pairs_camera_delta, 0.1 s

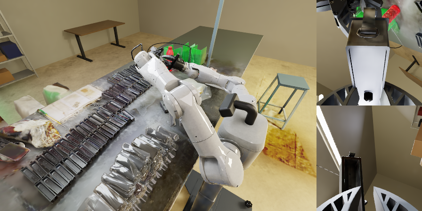R 30 -321 1041, -89 -27 -36, -45 55 70, 15. L -12 -325 976, 19 -45 87, -73 53 44, 27. Camera 819, 0 -76 -65

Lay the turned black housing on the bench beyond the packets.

R: position x=-1 y=+2 z=+2 rotation rx=+0.6 ry=+0.6 rz=-0.6 grip=+1 | L: grip=-27
